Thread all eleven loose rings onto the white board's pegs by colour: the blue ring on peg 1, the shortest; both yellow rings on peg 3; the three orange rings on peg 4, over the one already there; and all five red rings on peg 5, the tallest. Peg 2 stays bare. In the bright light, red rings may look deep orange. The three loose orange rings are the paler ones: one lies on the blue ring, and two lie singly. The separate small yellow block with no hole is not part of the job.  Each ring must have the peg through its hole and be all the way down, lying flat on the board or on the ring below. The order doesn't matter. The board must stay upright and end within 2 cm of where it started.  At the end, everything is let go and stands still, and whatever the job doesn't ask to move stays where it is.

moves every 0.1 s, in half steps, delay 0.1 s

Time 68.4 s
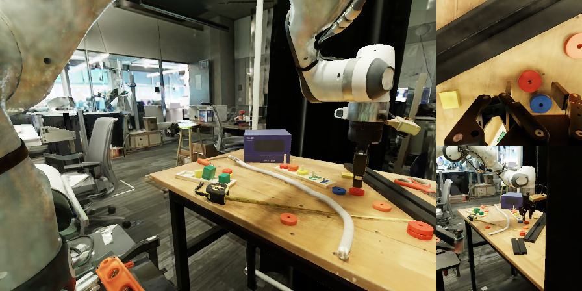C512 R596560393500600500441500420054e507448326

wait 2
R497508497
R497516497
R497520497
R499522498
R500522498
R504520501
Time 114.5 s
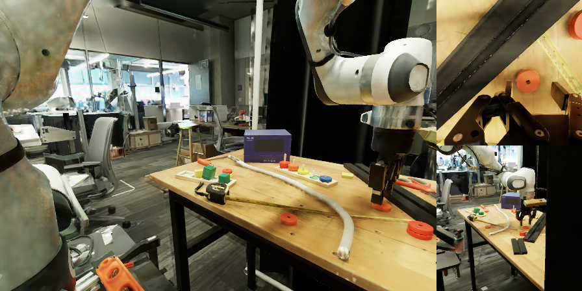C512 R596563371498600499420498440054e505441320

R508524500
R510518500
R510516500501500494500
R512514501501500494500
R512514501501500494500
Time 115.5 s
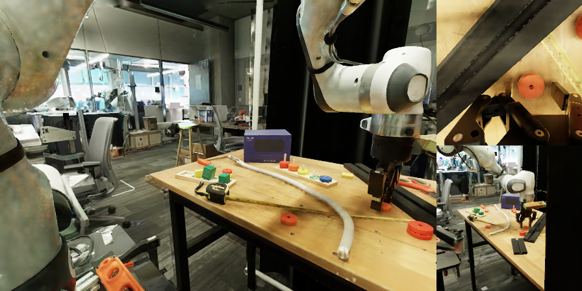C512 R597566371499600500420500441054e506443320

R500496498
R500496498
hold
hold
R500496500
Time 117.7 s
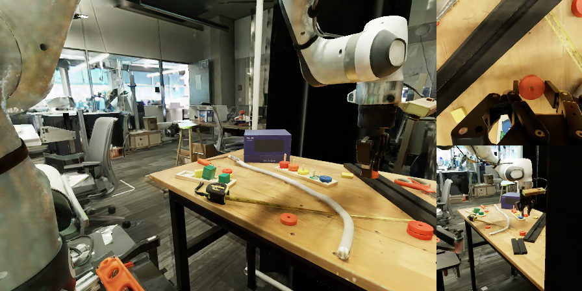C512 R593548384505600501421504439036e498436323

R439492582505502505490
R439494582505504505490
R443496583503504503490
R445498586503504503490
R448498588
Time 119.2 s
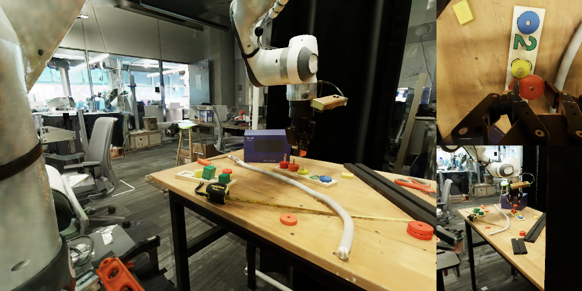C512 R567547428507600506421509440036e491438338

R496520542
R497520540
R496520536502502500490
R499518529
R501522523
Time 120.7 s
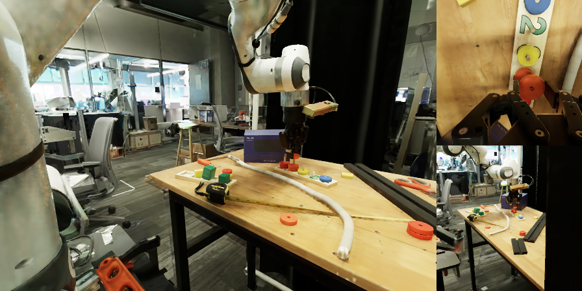C512 R565551434507600506420509440036e492442342

R502506509
hold
hold
R499496496
R499496496
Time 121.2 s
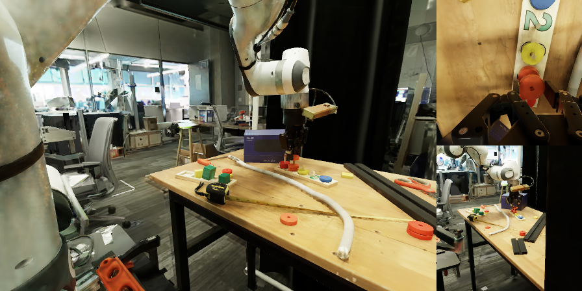C512 R566552436507600507420510441036e493444343

R497498493
R497498493
R497498493
R497498495
R497498495
R495498495
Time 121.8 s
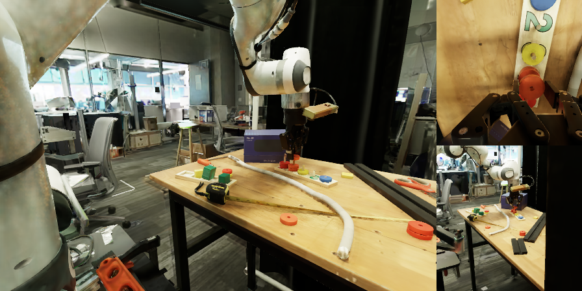C512 R566552436507600507420510441036e493444342

R495500495
R495502497
R495504497
R496508499
R496510499
R498510500
R500508502
R503506505
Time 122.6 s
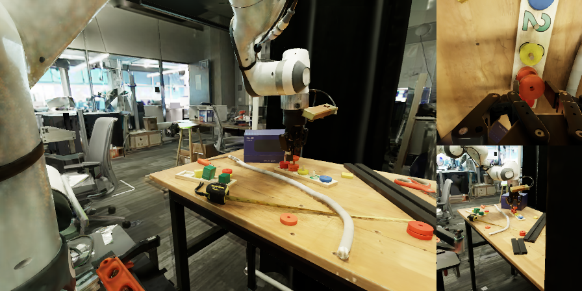C512 R565553435506600506420509441036e493444342

R505506505
R504506507
R506506508
R508506510
R508506510
R508508510
R508508510
R506510508
R504510507
R506510508
R504510507
R504510507
R504510507
R504510507
R504510507
R506510508
R504510507
R504510507
R503510505
R503510505
R501510502
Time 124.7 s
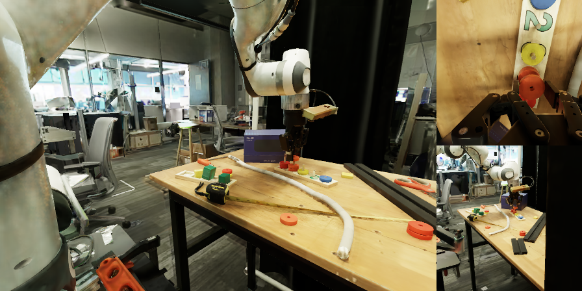C512 R566554436507600507420509441036e494445343

R502506500
R502492500
R502480500
R502478499
R499482496
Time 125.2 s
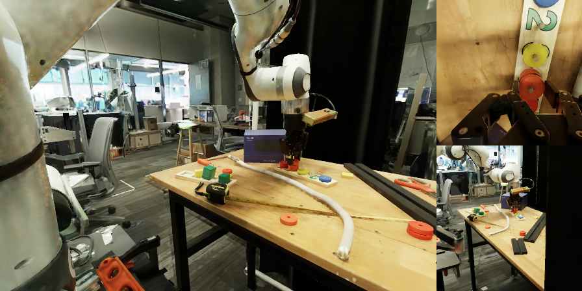C512 R566556437507600508420510441036e494447343

R496488491
R495492488
R495496488
R493498488
R492500490
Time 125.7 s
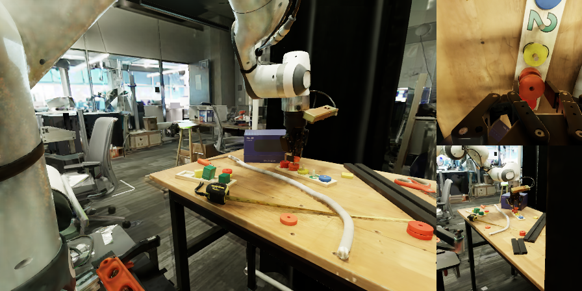C512 R567554437507599508420510441036e494446343

R494502492
R494502492
R495502495
hold
hold
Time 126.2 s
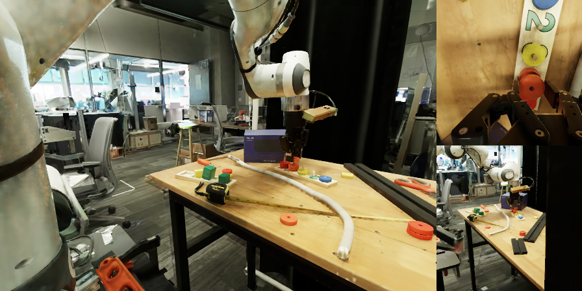C512 R566554436507600506420509441036e494445343

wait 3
R500508502
R500516502
R500520500
R500522502
R501518504
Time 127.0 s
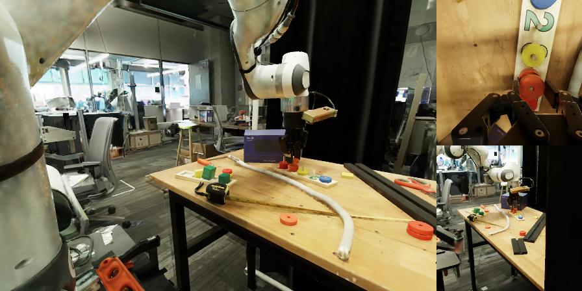C512 R565556435506600505420508441036e494445343

R504514507
R506512510
R508510510
R507508512504500499518
R507508512504500499518
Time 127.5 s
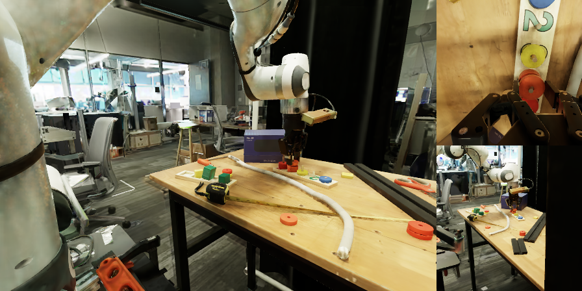C512 R565557434506600505420508441036e493445343

R505488512504502499518
R504468509504502499509
R472462506502514500500
R441460505501528504500
R432466502499528504500
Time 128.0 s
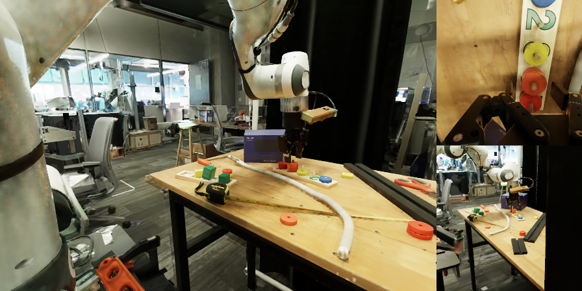C512 R564554436507600507417510446054e492444343

R411474495499532506500
R404480489497536505500
R415484486499534506500
R411486485499536504500
R409488485499538504500
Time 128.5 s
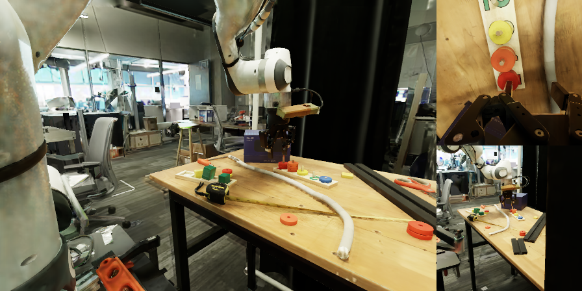C512 R549552437505600504407506464054e485437343

R419488485499534504500
R413488485499534504500
R409488487499538504500
R419488487499534504500
R413490487499536504500
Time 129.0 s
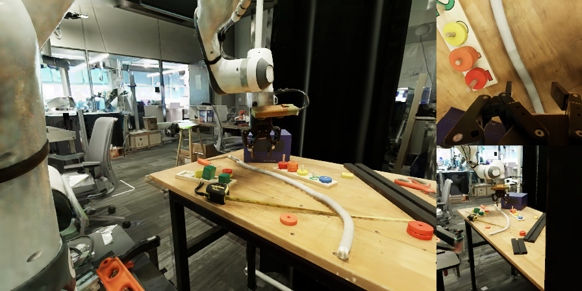C512 R535552437504600503401504484054e479433343

R409492487499538504500
R419492487499532504500
R414496488499534504500
R418498489499534504500
R423500488499532504500
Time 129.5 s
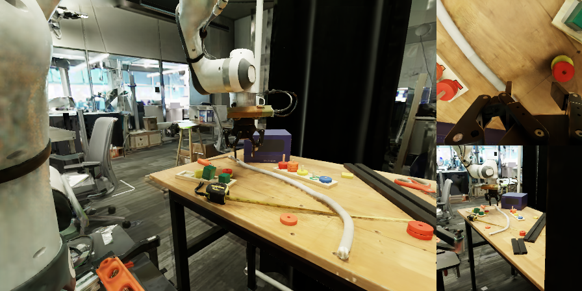C512 R519552436502600501400502508054e473429342

R445498489500522502500
R455502489500520502500
R463504489500518502500
R465506492500518502500
R466506494500514502500
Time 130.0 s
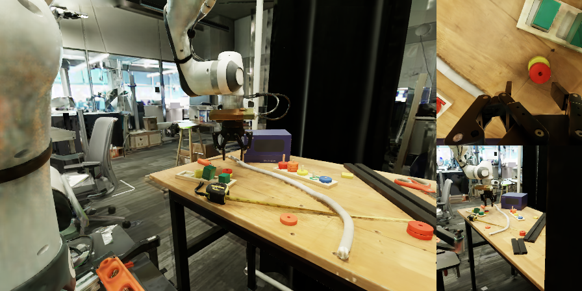C512 R510555436501600500402501521054e469427342

R470504495500512502500
R477500494500508502500
R484502496501506502500
R489506495501506502500
R491510496
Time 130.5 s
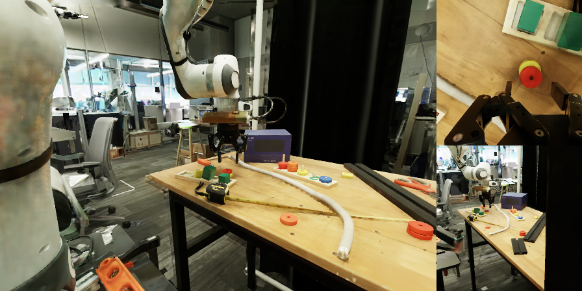C512 R507556435501600500404501527054e468427343

R491512496
R490508500
R491504502
R491502502
R493502503
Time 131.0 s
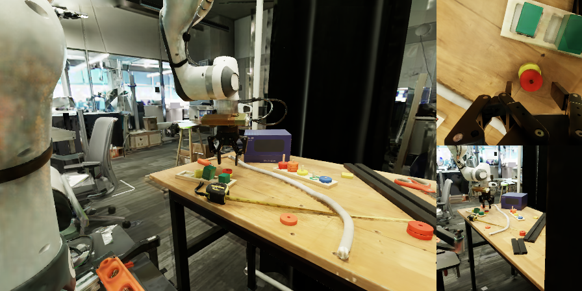C512 R507558435500600500404500528054e468427343

R493502503
R495502503
R496502501
hold
hold
hold
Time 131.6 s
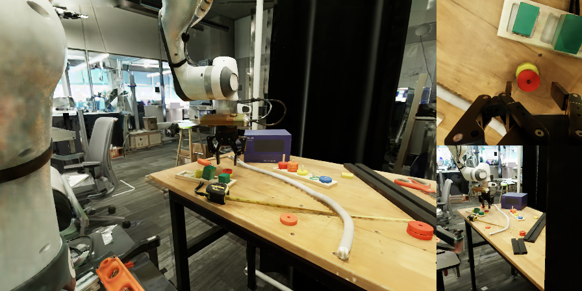C512 R506558435500600500404500529054e468427343

hold
R502510500500502500500
R500516500
R500522502
R500522502500504500500
R500522502
R500520502
R501520502
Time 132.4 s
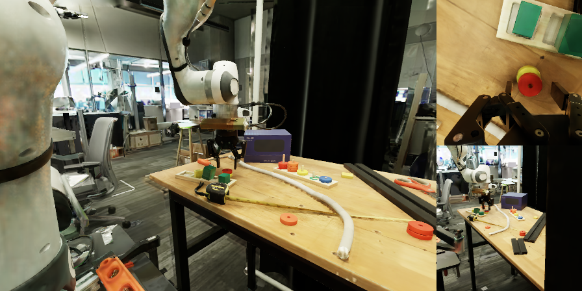C512 R506562435500600500404500529054e469429344

R501514502
R501508502
R501504504
R499500504
hold
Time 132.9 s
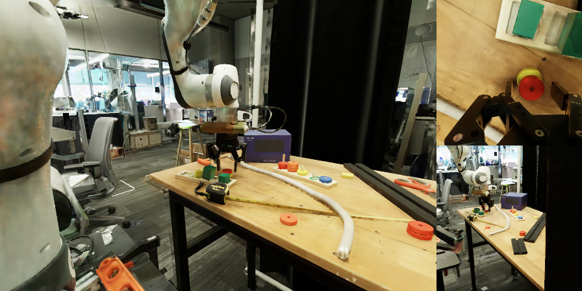C512 R506563435500600500405500530054e469429345

hold
hold
hold
hold
R502500500498500500468
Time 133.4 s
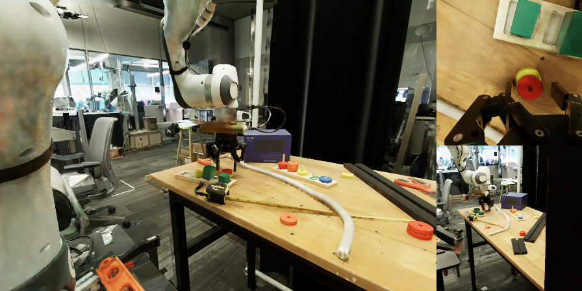C512 R506563435500600500405499531054e469429345

R500500500498500500468
R500500500498500500471
R500500500498498500481
R500486498498498500486
R500470498498498500486
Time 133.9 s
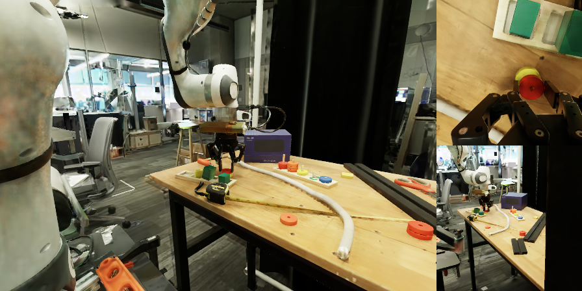C512 R506563435500600500405500531036e469429345

R513436499499488498486
R521404497499478498490
R544400496501470496490
R565408493501466496490
R582426491500466498490
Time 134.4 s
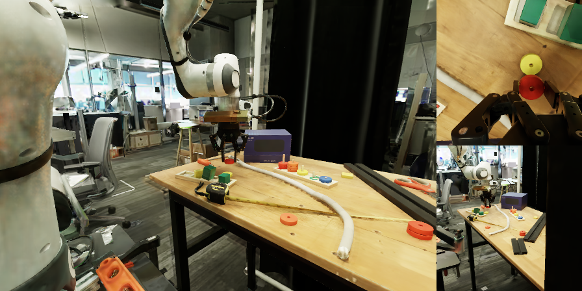C512 R511552438502600502402502521036e468427343

R562454488498474500490
R565472493498472500490
R568484500498470500490
R581488507500466500490
R566494507500472500490
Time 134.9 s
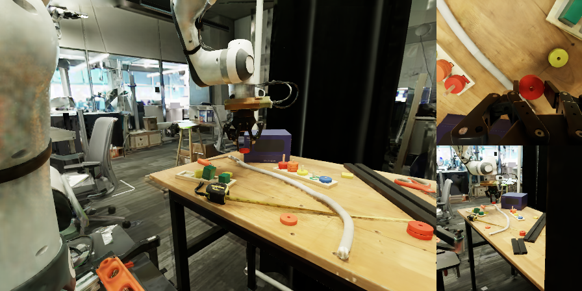C512 R523545438504600503400504507036e471427340

R574498509500472500490
R577502512500470500490
R587502515500466500490
R569502512500474502490
R572504515500472502490
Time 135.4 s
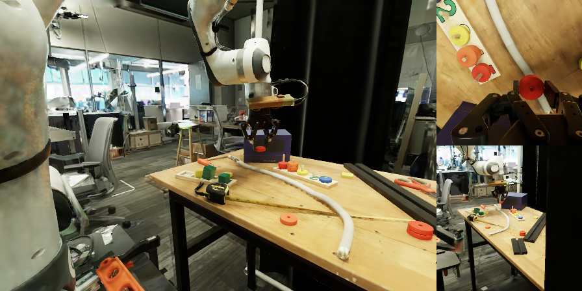C512 R540545439506600505401507489036e477431342

R572504517500470502490
R573502520500470500490
R560502516501476502490
R552504514501478502490
R544506513501480502490
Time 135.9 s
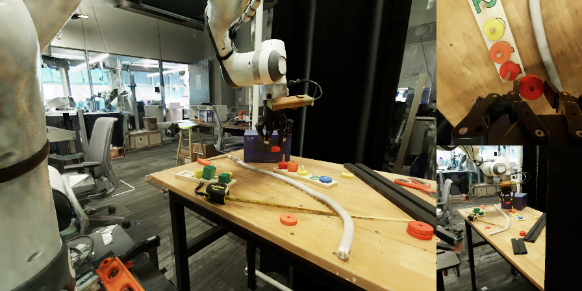C512 R552545441507600506403509476036e483437344

R538506511501482502490
R533504510501484502490
R527502508501486504490
R520500509501488504490
R515504508501490504490
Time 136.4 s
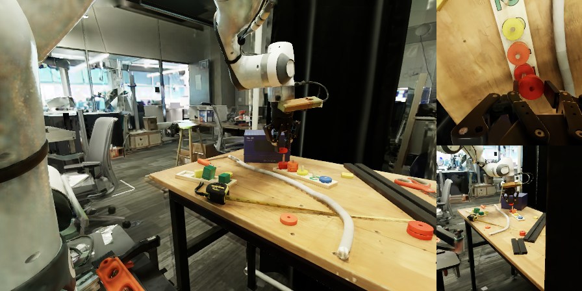C512 R558547442508599507405509470036e486441346

R509510506501490504490
R505514503501492504490
R503514503501492504490
R503508503501494504490
R505502505501494502490
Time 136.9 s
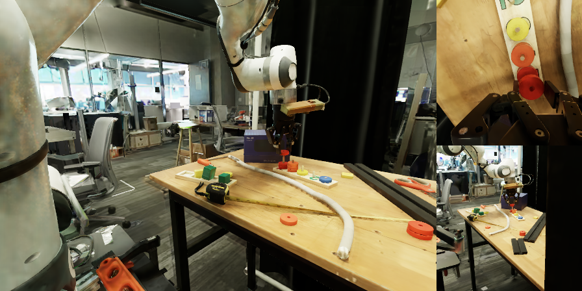C512 R558550442507600506406509468036e487442346

R505498505503494503490
R503496505503494503490
R503496503503494503490
R503496503503496503490
R503496503
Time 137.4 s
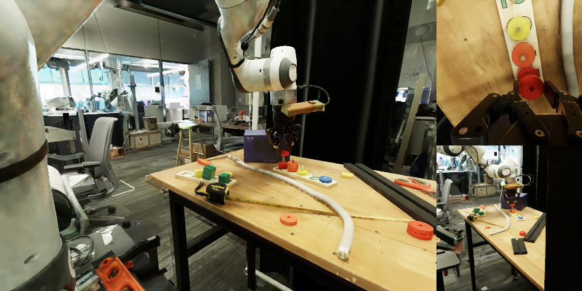C512 R559549442507600507406509467036e488443346

hold
hold
hold
hold
hold
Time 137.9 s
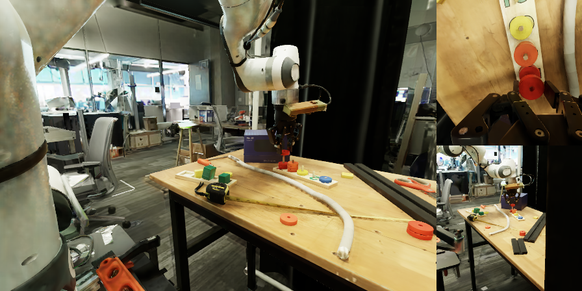C512 R559549443506600508406508466036e489443346

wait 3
R497500495
R494500492
R494500492
R494500492
R494500492
R494500492
R494500492
R496498493
R495496495
R497494495
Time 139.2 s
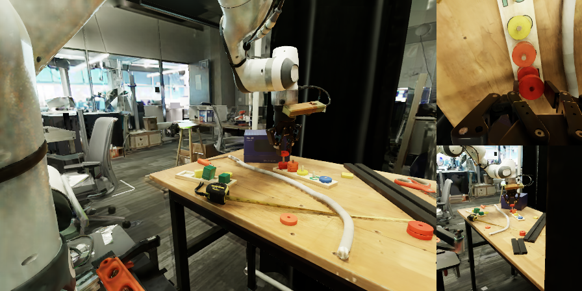C512 R558550442505600507406508466036e489443346

R499494496
R499494498
R500496498
hold
hold
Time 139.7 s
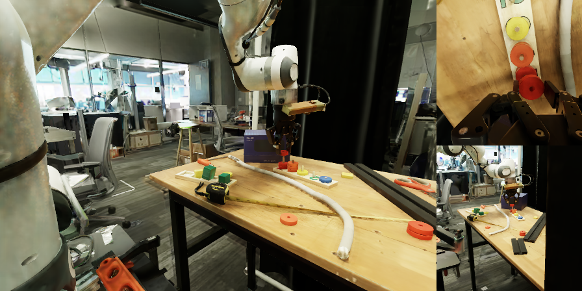C512 R558549442506600507407508465036e489442345

hold
R504502501
hold
hold
hold
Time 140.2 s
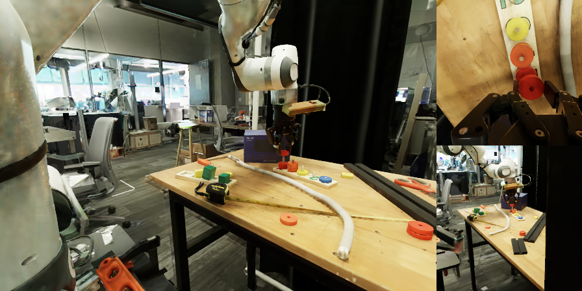C512 R558549441506600508406508466036e489442345

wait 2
R501504504
R501506504
R501510504
R501514504
R503514505
R503514507
R504512509
R505512512
R507512512
R507512514
R509510514
R510510517
R510510517
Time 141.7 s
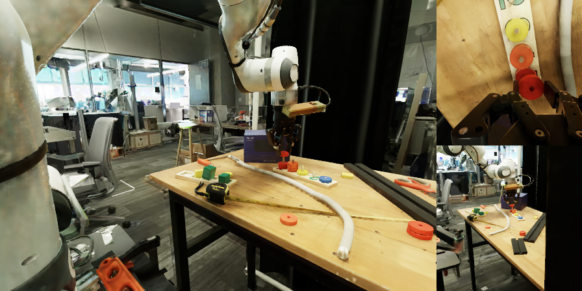C512 R558550441506600507406508466036e489442345

R508510516
R509512514
R507512512
R507510512
R506510510
R506510510
R506510510
R506510510
R506510510
R504510507
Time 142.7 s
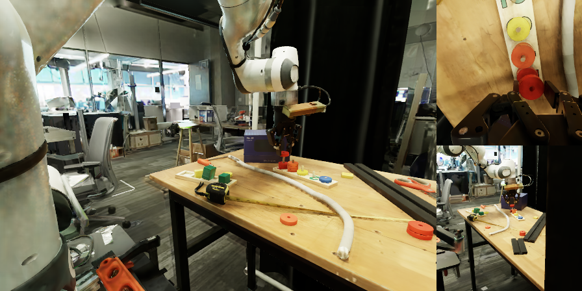C512 R559550442506600508406508466036e489443346

R503510505
R501510502
R502504500
hold
R502492500
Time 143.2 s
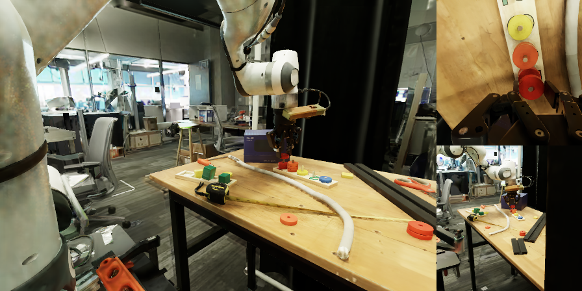C512 R559553443506600508406508466036e490445347

R500492500
R499494498
R497496497
R497496497
R497496497
R497496497
R497496495
R497496495
R500506500
R505514503
R507524506
R510534509
R510538511
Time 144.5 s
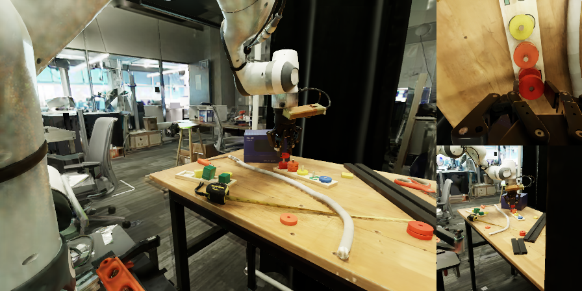C512 R559553443506600508406508466036e490445347

R511538513
R511530513
R511522513
R511516513
R512512511
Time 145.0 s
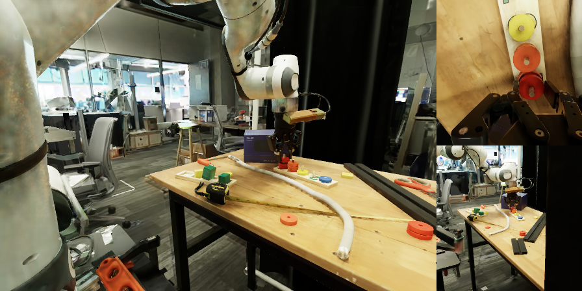C512 R560556443506600507406508466036e491448348

R510510511500500498519
R506508508500500500519
R503484505500500500519
R501460502500500500509
R492448471500498502500
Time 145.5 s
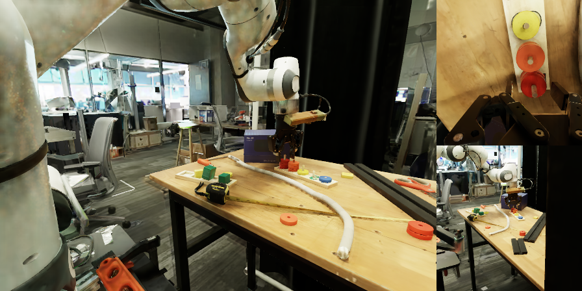C512 R562556445507599508406509466055e491448348

R479442440497496503500
R470448427495494505500
R460458400494492507500
R452470384494492507500
R444478374494490507500
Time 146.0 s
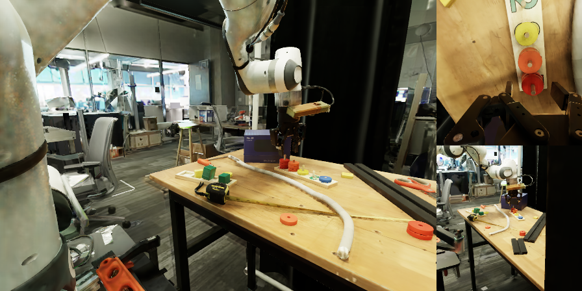C512 R562550439508599507407509464054e489443345

R448482397498492508500
R444484398499492506500
R441484395501492506500
R435486386500490508500
R440486406500492508500
